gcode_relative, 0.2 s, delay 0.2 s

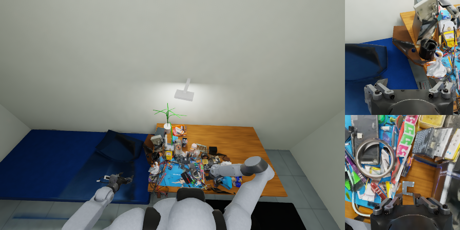R 384 -297 30, 8 1 -100, 27 -96 2, 22. L 337 406 246, 68 -16 -71, -23 -97 0, 90. Camera -48 72 1364, 69 -1 -72, 3 -100 3

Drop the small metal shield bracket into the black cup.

T1 G91 G1 X-3.1 Y37.7 Z35.9 A1.3 B-4.3 C-0.4 S16.8
T2 G91 G1 X0.0 Y0.0 Z0.0 A0.0 B0.0 C0.0 S89.8
